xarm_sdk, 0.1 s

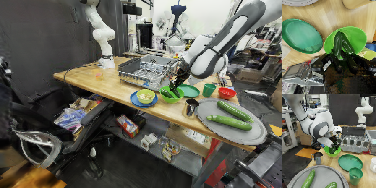R 657 47 80, 35 5 -93, -14 99 -1, 32. Camera 197 529 436, 75 -39 -54, -45 -89 2
arm.set_servo_cartesian([656.5, 47.1, 80.2, -179.7, 20.8, -171.8])
arm.set_gripper_position(305)

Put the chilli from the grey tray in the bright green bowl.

arm.set_servo_cartesian([669.4, 49.5, 63.5, -179.8, 21.8, -172.3])
arm.set_gripper_position(296)
